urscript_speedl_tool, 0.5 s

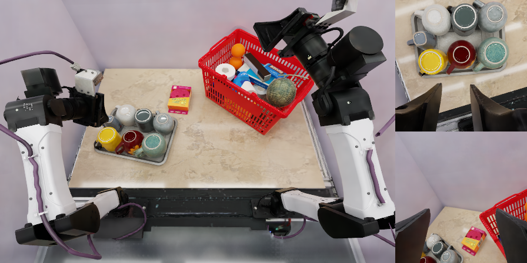R 180 297 454, -44 -20 88, 80 36 48, 87. L -315 542 354, 19 75 63, 95 1 -30, 37. Camera 855, 0 88 48, 100 0 0

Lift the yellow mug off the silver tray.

speedl(in_tool([0.000, 0.000, 0.000, 0.00, 0.00, 0.00]), a=5) # right
rq_move(0) # right
speedl(in_tool([-0.070, -0.078, 0.068, -0.27, -0.19, 0.30]), a=5) # left
rq_move(148) # left
